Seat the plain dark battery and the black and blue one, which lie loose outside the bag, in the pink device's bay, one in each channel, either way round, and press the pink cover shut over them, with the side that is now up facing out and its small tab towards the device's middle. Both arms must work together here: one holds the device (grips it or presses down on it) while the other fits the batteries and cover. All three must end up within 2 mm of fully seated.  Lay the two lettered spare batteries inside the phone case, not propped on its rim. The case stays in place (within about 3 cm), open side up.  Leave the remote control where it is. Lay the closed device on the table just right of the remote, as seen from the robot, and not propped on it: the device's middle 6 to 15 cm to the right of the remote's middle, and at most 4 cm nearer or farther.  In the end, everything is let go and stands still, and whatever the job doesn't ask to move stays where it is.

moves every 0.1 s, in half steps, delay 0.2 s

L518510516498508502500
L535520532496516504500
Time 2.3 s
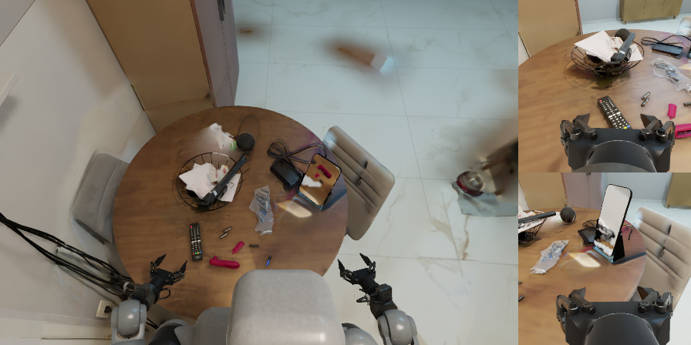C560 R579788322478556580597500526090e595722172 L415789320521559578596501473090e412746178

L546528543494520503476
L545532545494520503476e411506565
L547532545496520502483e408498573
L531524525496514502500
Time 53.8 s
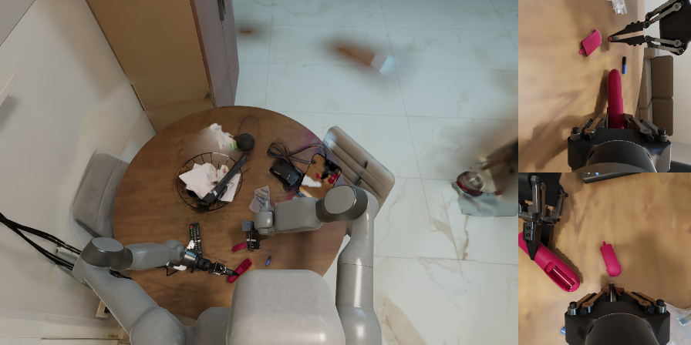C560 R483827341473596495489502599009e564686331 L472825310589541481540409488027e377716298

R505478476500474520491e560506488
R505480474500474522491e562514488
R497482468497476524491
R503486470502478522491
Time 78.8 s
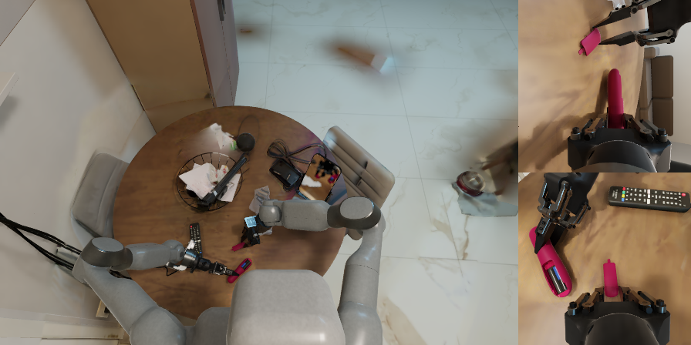C560 R474831343459590484462499593027e577708329 L472825310589542481540409488027e377716298

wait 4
R502490500506494505490
R502478498509488507490
R503464488515482514490
R504454482520476518490
R513460471520476516490
R514462467522478516490
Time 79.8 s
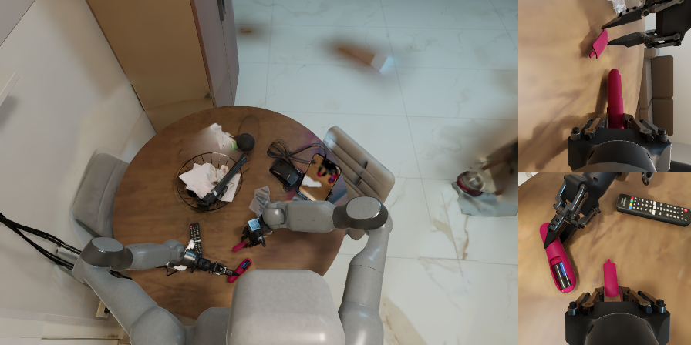C560 R475825341454588488451486586027e582705327 L472825310589542481540409488027e377716298

R514470465519480514490
R513478469513484511490
R508484479511488509490
R506488483509490507490
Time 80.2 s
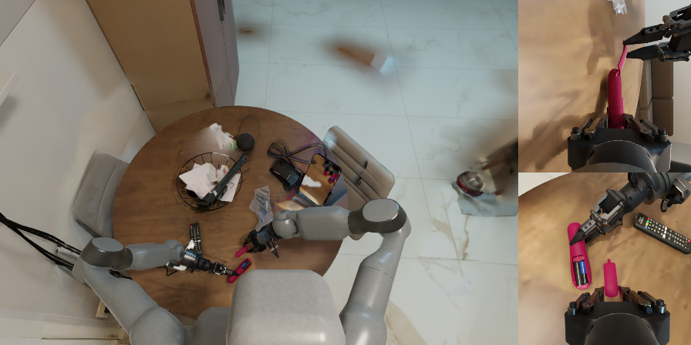C560 R478820335447584493441469574027e591701324 L472825310589542481540409488027e377716298

R504492484507492507490
R501494488508494505490
R503496488508494505490
R501494488508494505490
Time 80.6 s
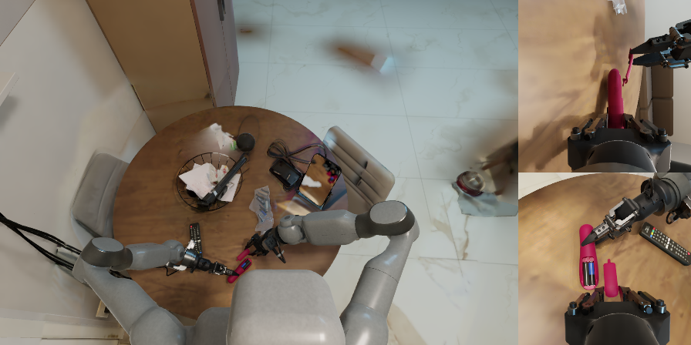C560 R480819332444583495438463569027e594700322 L472825310589542481540409488027e377716298

R503496488506494505490
R501496488506494505490
R499496494
R496496496
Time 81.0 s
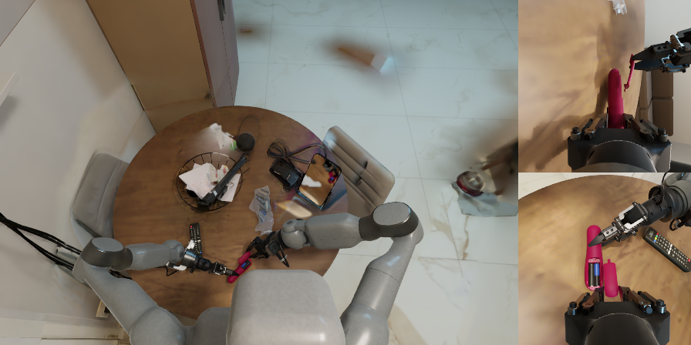C560 R481819330442582497436458564027e596700321 L472825310589542481540409488027e377716298

R494494499
R496494500
R496496502
R496496502
R496496502
R496496502
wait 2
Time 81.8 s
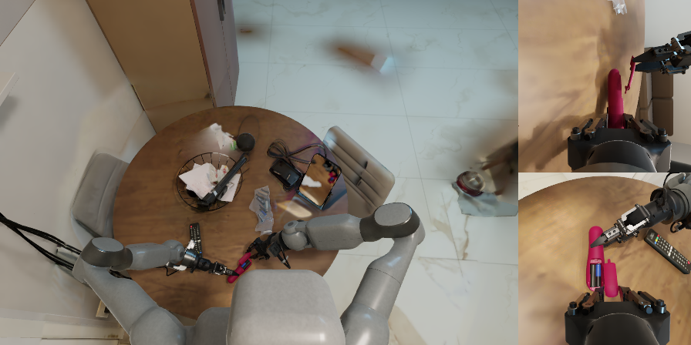C560 R481819329442581496436457564027e597700320 L472825310589542481540409488027e377716298

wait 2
R502502496
R505504490
R507506487498502502490
R509508487
R512510485
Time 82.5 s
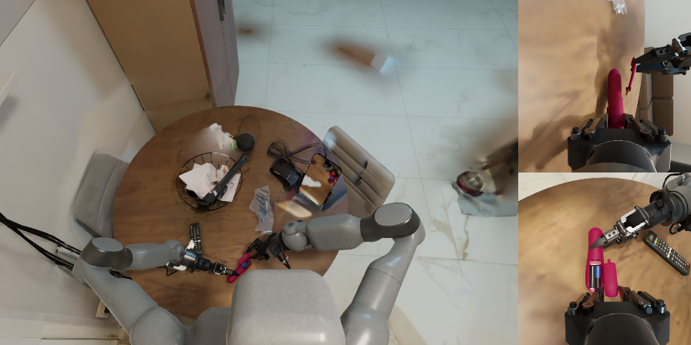C560 R481818329441581497437456564027e597700320 L472825310589542481540409488027e377716298

R510508485498502500490
R510508485
R510508485498504500490
R510508485
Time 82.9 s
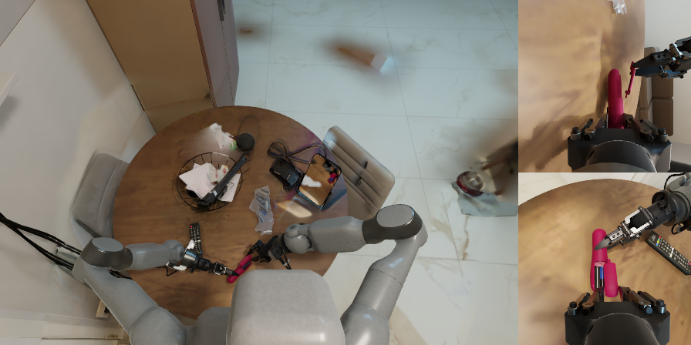C560 R482819326440580497438457565027e599701319 L472825310589542481540409488027e377716298

R510508485
R509508489
R507508495
R502508496
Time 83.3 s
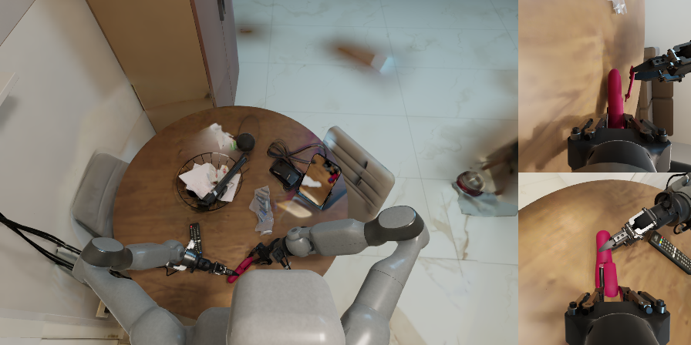C560 R483820324440580497439457566027e600701318 L472825310589542481540409488027e377716298

R502508498
R500508498
R500508498
R500508498
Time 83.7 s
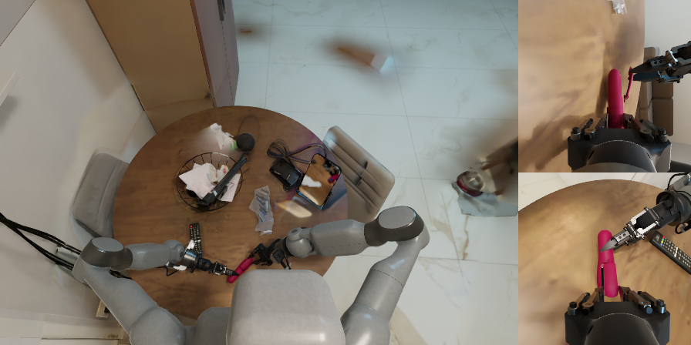C560 R483821324440580497439457566027e600702318 L472825310589542481540409488027e377716298

R500510500
R500510498
R500510496
R501510494
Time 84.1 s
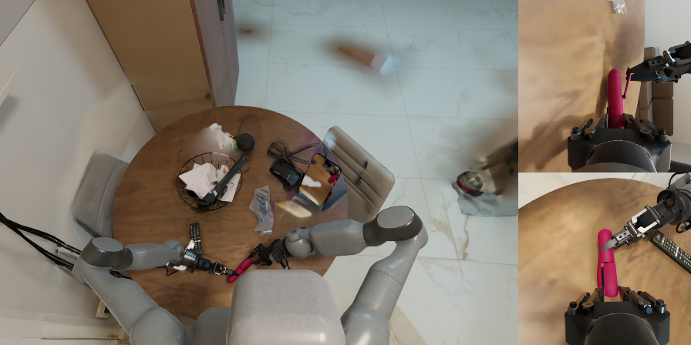C560 R483822324440580497439457566027e599702319 L472825310589541481540409488027e377716298

R501510494
R503512490
R505514490496500498490
R505514490494500497490
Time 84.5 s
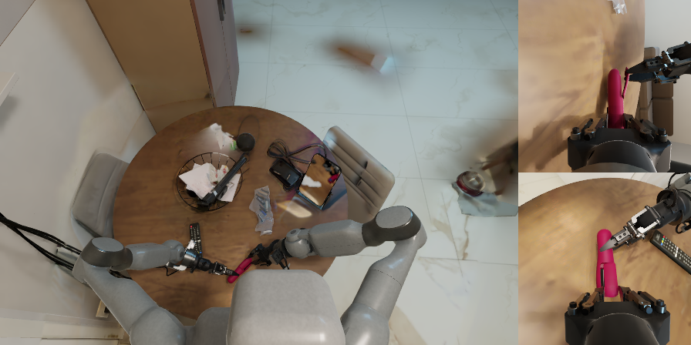C560 R482823324440580498439456566027e599703319 L472825310589542481540409488027e377716298

R505516490488496499490
R503518492482494500490
R502520498480494500490
R502520498482494500490
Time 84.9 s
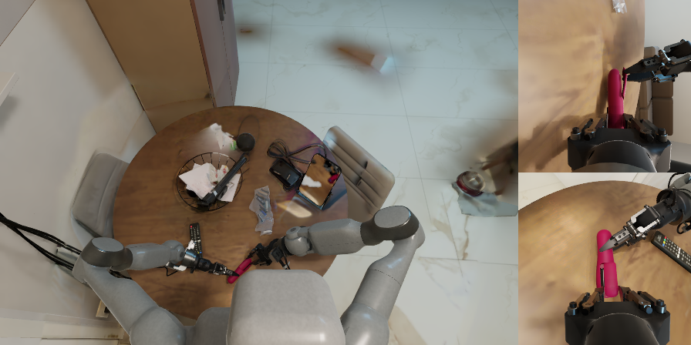C560 R481824324439578489438462569027e597704320 L472825310589541480540409488027e377716298

R502518498488496499490
R504520498492498497490
R500500500500500500490
R500500500500500500490
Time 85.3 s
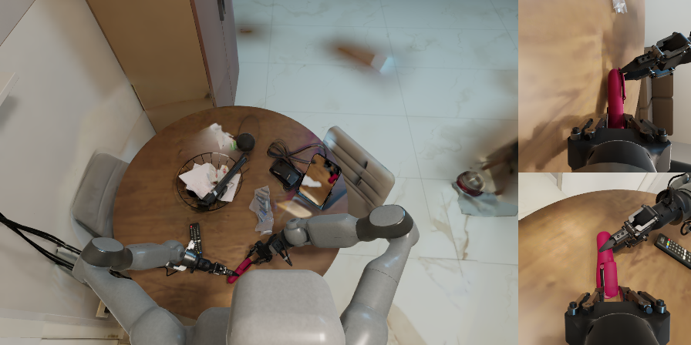C560 R481825324439577481436466569027e595706321 L472825310589541480540409488027e377716298

hold
hold
hold
hold
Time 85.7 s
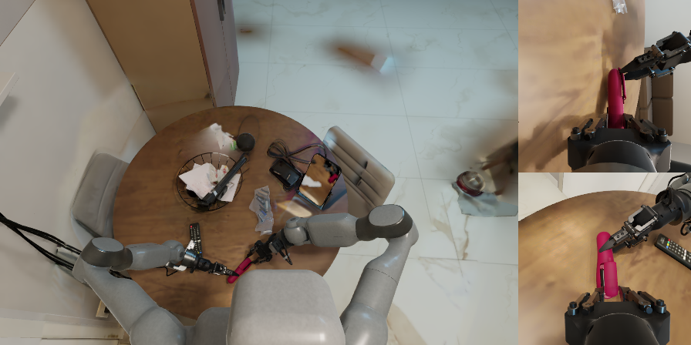C560 R481825324439577481436466569027e595705321 L472825310589541481540409488027e377716298

R508486499
R516470498
R510470505510504497490
R500480516519510492490
R493486507519508492490
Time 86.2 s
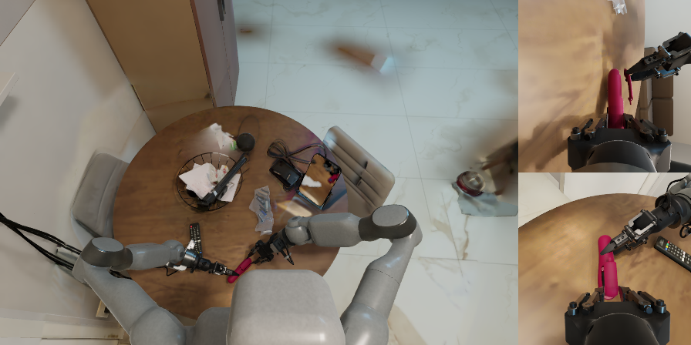C560 R482821326439578485437465569027e597703320 L472825310589542481540409488027e377716298

R493490507515504494490
R493492505513504495490
R495494506508502497490
R494496499508502497490
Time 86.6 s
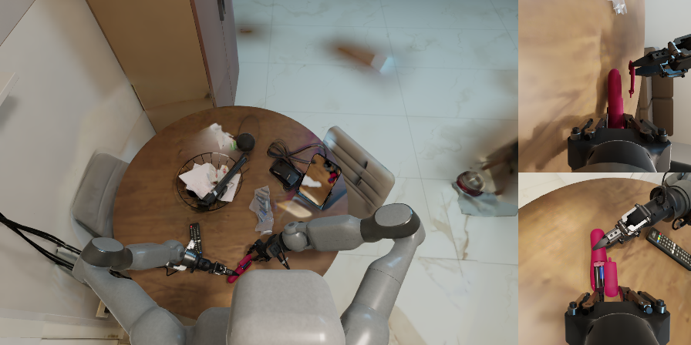C560 R481819328443582498439460568027e597700320 L472825310589542481540409488027e377716298

R495500510513504493490
R492498503511502495490
R494496501506500499490
hold
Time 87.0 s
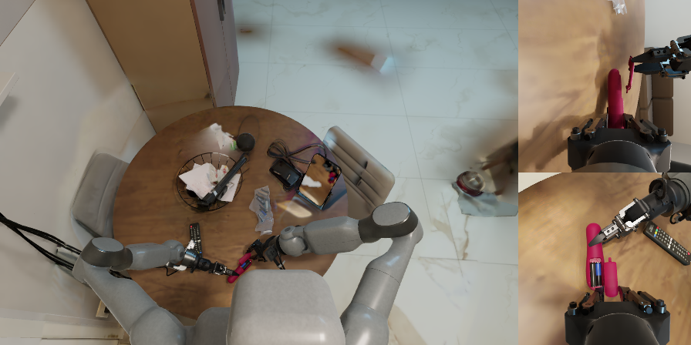C560 R481819330446584505439457567027e595700321 L472825310589542481540409488027e377716298

hold
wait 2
R507504491
R512506483502498498490
R514508479
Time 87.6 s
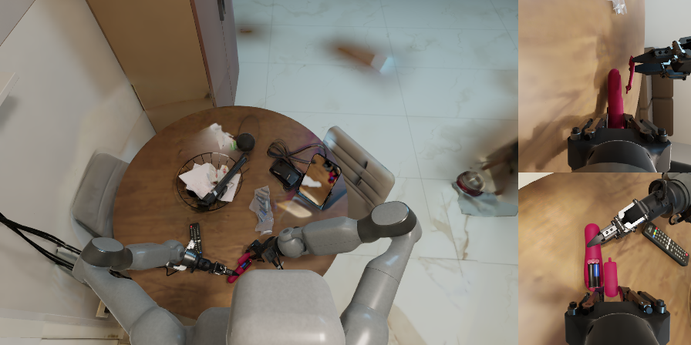C560 R481819329446584506439456566027e595700321 L472825310589542481540409488027e377716298

R510506481500496498490
R509504487
R507504489
R507504489
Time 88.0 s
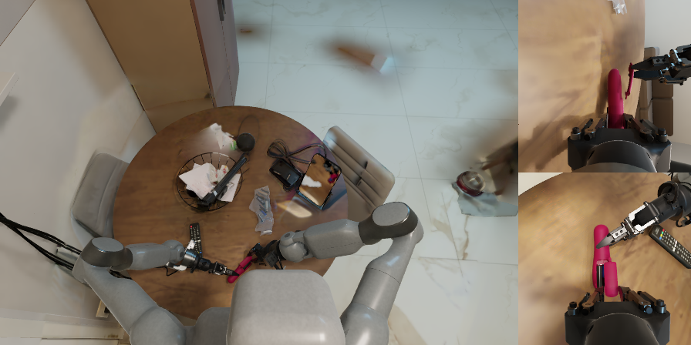C560 R482820326447585506437457565027e596700321 L472825310589541481540409488027e377716298

R509506489
R507506491
R503506494
R500506498
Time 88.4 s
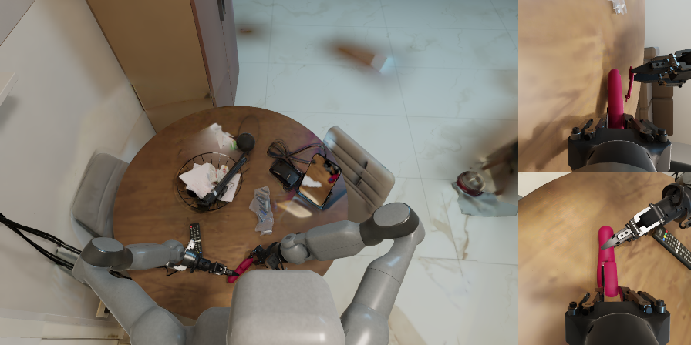C560 R484821324447585506437456564027e596700321 L472825310589541481540409488027e377716298

R500504498
hold
hold
hold
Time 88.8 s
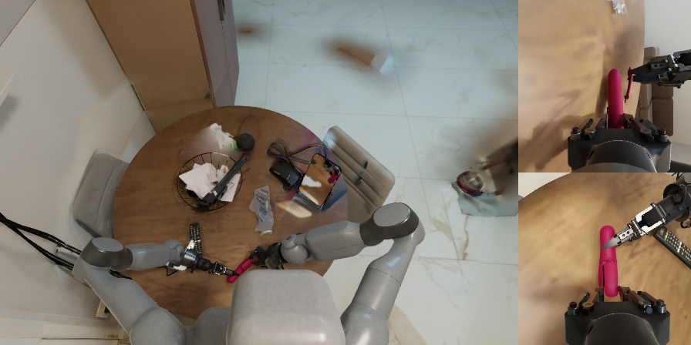C560 R484821324447585505437457565027e596700321 L472825310589541481540409488027e377716298

R500506500
R498508500
R498506500
R498506498
R498506498
R498506496
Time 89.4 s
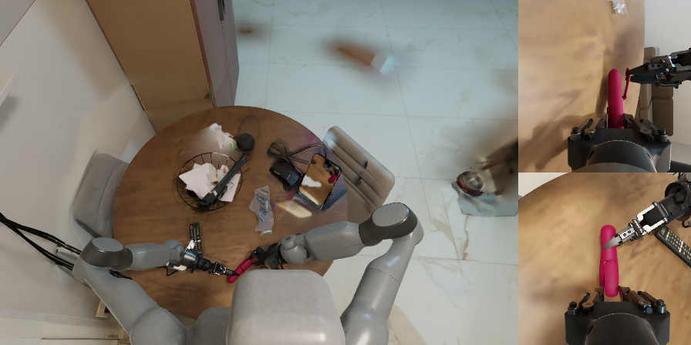C560 R483823324447585505437457565027e596701321 L472825310589541481540409488027e377716298

R498506496
R501508494
R500508496
R500510496496500498490
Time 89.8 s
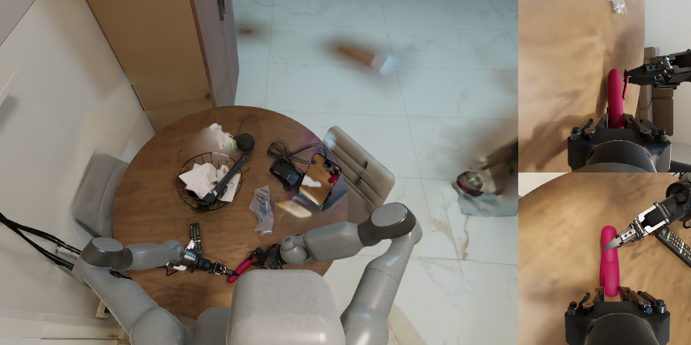C560 R483823323447584506437456564027e595702321 L472825310589541481540409488027e377716298

R500512498488496499490
R500512500480494500490
R500512502480496500490
R500512504484496502490
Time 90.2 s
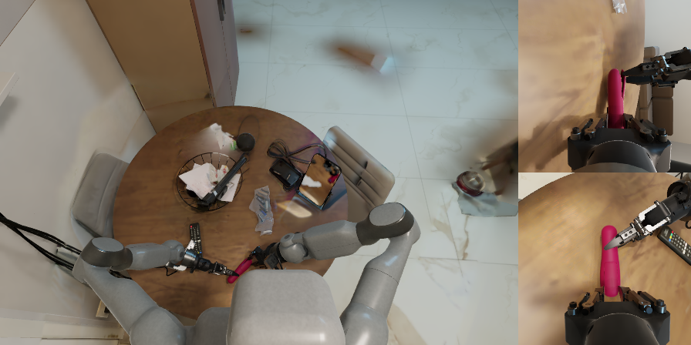C560 R482825323447584496436462567027e594702322 L472825310589541480540409488027e377716298

R498512504490496503490
R500500500500500500490
R500500500500500500490
hold
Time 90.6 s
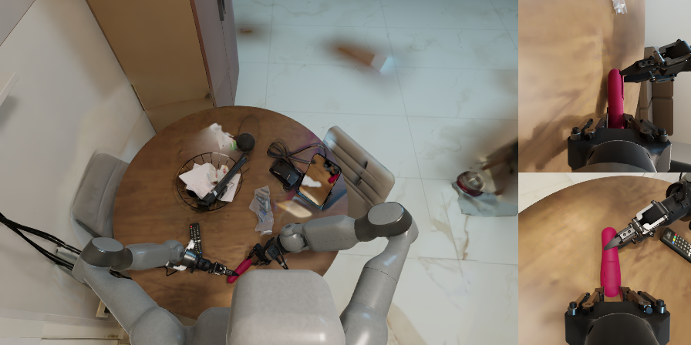C560 R482825323446584491435465567027e594703322 L471825310589542480540409488027e377716298

hold
hold
hold
R500500500500500500514
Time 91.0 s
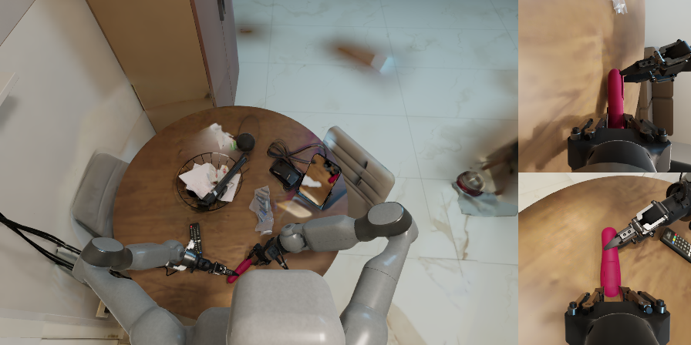C560 R482825324446583490434465567027e594703322 L471825310589542481540409488027e377716298

R500500500500500500508
R500502500500500500505
hold
hold
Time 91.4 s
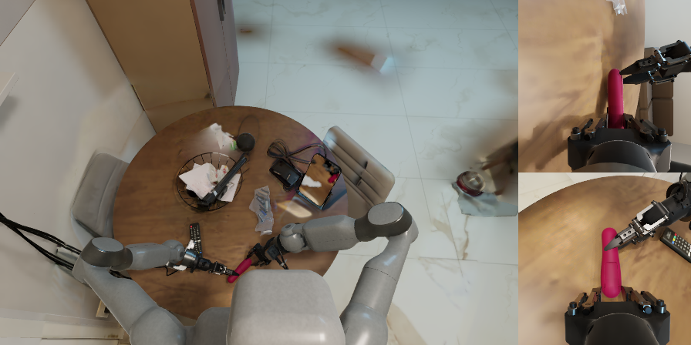C560 R482825324446583490434465567035e594702322 L472825310589542481540409488027e377716298

hold
R506482499
R514466498
R510474501
R504490504
hold
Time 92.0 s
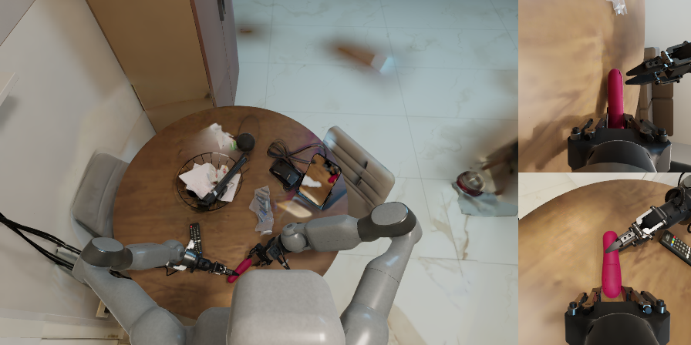C560 R483822323446583490434465567035e596700321 L472825310589542481540409488027e377716298

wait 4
R514476501
R526452501
R531440507 L498490504508496505490
R535440510 L495480510513494509490
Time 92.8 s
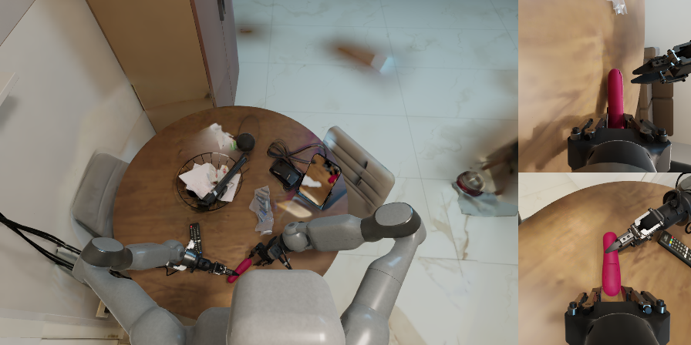C560 R486817323446583490434466567035e599697319 L472825310589542481540409488027e376714297

R535446512 L485472527521492514490
R533450512 L480470540528490519490
R517470508 L475474546530490521490
R506490505 L477478544528492521490
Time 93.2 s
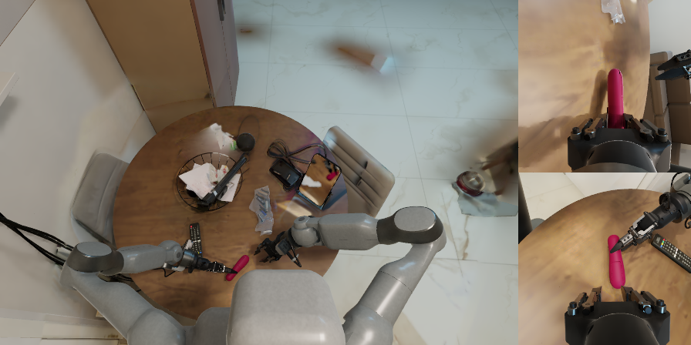C560 R493806324446583490434466567035e606690313 L468823315584555493552418477027e371708290

L477484548526492521490
L475488548526492521490
L473494547526492523490e480494458
L475498546526494525490e484500462
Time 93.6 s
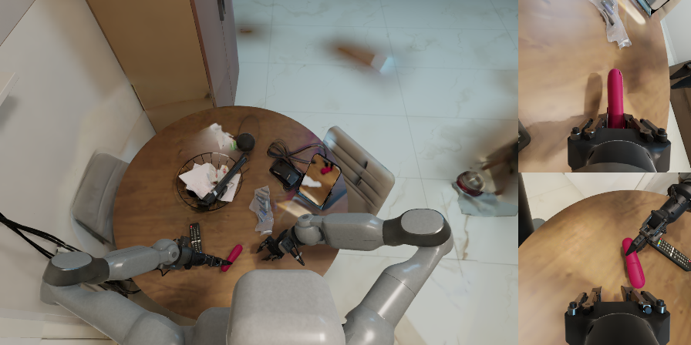C560 R494805325446583490434465567035e608689311 L462821325573568509567434466027e366703281

L477500548526494525490
L479502544524494525490
L489498527515496514490
L493502523513498511490
